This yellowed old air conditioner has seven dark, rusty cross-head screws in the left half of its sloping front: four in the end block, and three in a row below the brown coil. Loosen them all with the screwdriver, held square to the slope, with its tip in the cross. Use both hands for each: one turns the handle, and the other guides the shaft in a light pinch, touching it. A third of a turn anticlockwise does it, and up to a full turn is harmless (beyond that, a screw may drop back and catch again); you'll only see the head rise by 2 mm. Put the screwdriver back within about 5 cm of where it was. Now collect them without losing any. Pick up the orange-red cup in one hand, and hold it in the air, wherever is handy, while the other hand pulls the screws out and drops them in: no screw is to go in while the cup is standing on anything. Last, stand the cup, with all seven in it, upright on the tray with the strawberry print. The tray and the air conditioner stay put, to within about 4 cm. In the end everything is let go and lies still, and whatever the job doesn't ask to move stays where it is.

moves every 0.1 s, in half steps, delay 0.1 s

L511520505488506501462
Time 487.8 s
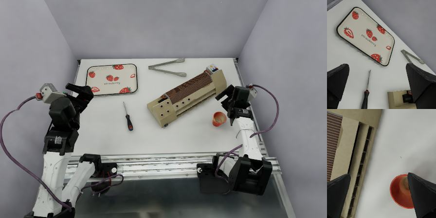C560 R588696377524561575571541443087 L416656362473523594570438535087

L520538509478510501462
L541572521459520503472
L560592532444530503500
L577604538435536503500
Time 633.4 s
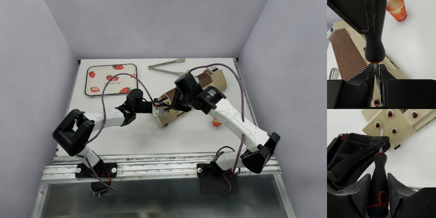C560 R516675357472579555593537495026 L516692364598516508499552414005

R499508497 L494490513
R500508496 L496492509
R500508496 L496492509
R500508496 L495492511
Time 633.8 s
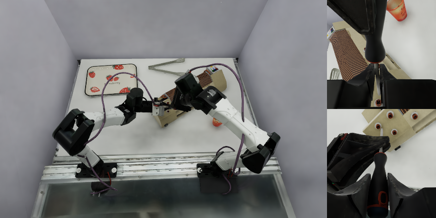C560 R516675358472578555593537494026 L516692365598517508498552415005

R500508496 L496492509
R502508496 L496490509
R503506495 L497490507
R503504495 L497488507
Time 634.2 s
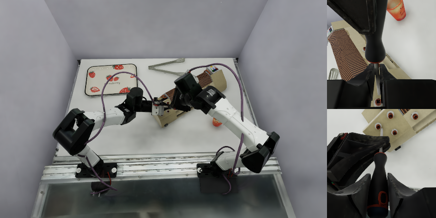C560 R516675358472579555593537494026 L516692365598518506496551414005

R503504495 L498490508
R503504495 L498490508
R505506494 L499490506
R505506494 L499490506
R505504494 L499490506
R503504493 L499490506
R503506493 L499490506
R503504495 L500490504
R503504495 L500490504
R502502496 L500492504
R502504496 L500492504
R502504496 L500492504
R502502496 L500492504
R502502496 L500492504
R502502496 L497490507
R502502496 L494486508
R503504497 L491484509
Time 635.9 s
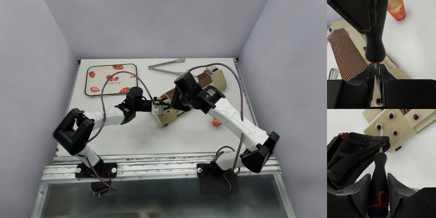C560 R516675358471578555593538495026 L515692366598517506496551414005

R504504495 L490482511
R504504495 L491484509
R505506494 L492486507
R506508492 L495486506
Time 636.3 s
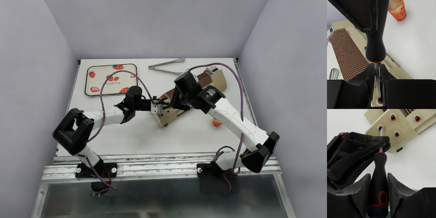C560 R515674359471578556592539495026 L515691366598517506496551414005

R506508492 L495488506
R506508492 L495488506
R506508492 L496488505
R507508490 L496488505
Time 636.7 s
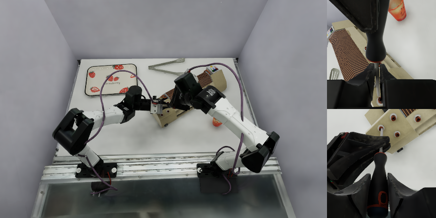C560 R515674359470577556592539495026 L515691366598517505496551414005

R507508490 L496488505
R507508490 L496488505
R507508490 L496488505
R507508490 L496488505
R509508491 L496488505
R507508490 L497492501503498499514
R507510490 L499494497503498499514
R507508490 L500496496503498499512
R510508493 L502504486
R509508495 L504508482506500501500
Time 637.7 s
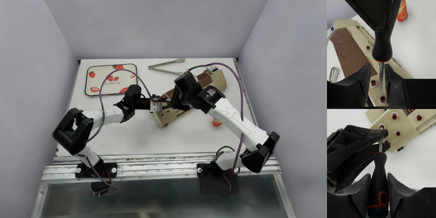C560 R515674358469578555592539496026 L514690367598516506497549413019

R509508495 L505510480508500502500
R509508495 L505510480508500502500
R509508495 L505510480508500502500
R507508494 L504510482508500502500
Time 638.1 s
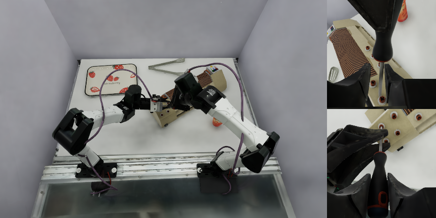C560 R515674358470578555592539496026 L514690367598516507498548412019

R506508496 L504510482508500502500
R505506498 L502512481508500502500
R502504501 L502512481508502502500
L500514480505502503500
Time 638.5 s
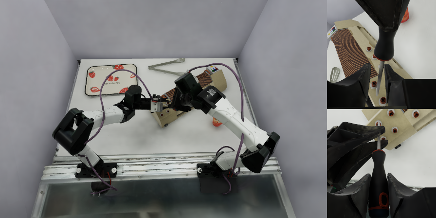C560 R516675357471580553593537495026 L515690367599515508499549413019

R494498508 L500514485
R490494511506502505490 L501514489
R490490513506502505490 L502514492
R490488513508502506490 L502512492
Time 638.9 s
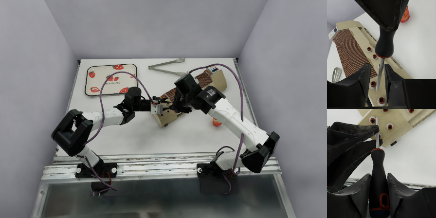C560 R518677356473582551594534494026 L515690366599515509500552415019

R490488513506502505490 L501512494
R490488513506500507490 L501510494
R490488511506500507490 L501512494
R490488511506500507490 L501510494
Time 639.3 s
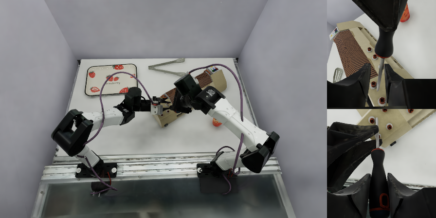C560 R518677356474581552594534494026 L515690366599515509499553415019

R490488511506500507490 L500510496
R490488511506500507490 L497512497
R490488511506500507490 L499510497
R491488509504500506490 L500512496
R494488508505500504490 L500512496
R495490506 L500512496
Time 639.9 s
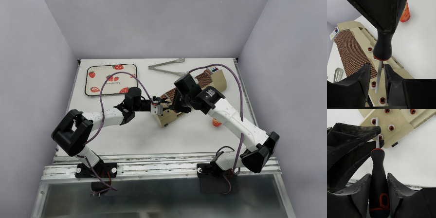C560 R517677356473581552594535495026 L515690366599515509499553415019

R497492505 L497512497
R498492504 L500510496
R501494503 L500510496
R499494502 L500510496
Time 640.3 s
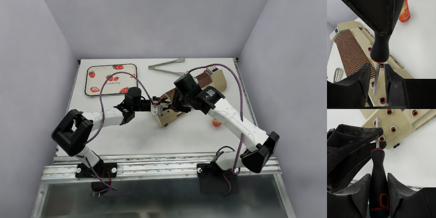C560 R516676357472580553593536495026 L515690366599515509499553415019

R501494503 L499510497
R499494502 L499508497
R499494502 L500506496
R499494502 L500506496
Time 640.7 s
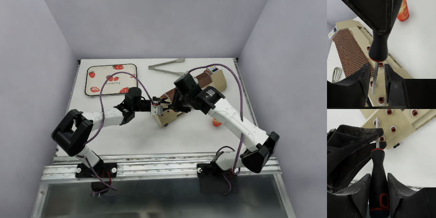C560 R516676357472580553593536495026 L515691366598516508499552415019

R501494503 L501502498
R502496501
hold
R498500490493494501490
R497504479485488504490 L500500500
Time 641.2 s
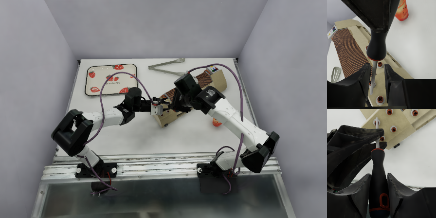C560 R516676357471580553593536495026 L515691366598516508499552415019

R497508479480486504490 L500502500
R500514480479486502490 L498502499
R503518488481490498490 L499504502
R505520494484492497490 L497504501
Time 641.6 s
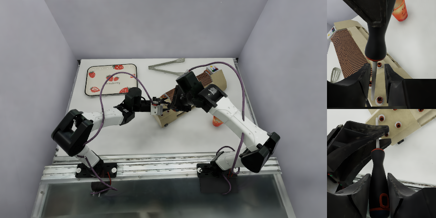C560 R515674356466581548592540497026 L515691365598516508498552415019

R506518501488496497490 L497504503
R507516503493500497490 L497506503
R506518501495500496490 L498504504
R503518497495498496490 L497504505
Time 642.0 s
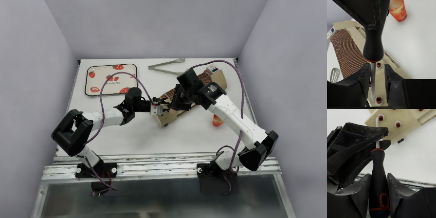C560 R516675357466582546592540497026 L515691365598516507498552414019

R503518497495498496490 L497504505
R504518495494498495490 L497504505
R504518495494498495490 L497504505
R503518497494498495490 L497504505
R506518496495498496490 L498502504
R506514496
R505512494 L501494503
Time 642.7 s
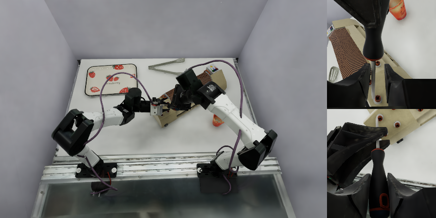C560 R516676357467582546592539497026 L514692365598517507498551414019

R505512494 L501496503
R503512493 L501496503
R503510495 L502496501
R502504496
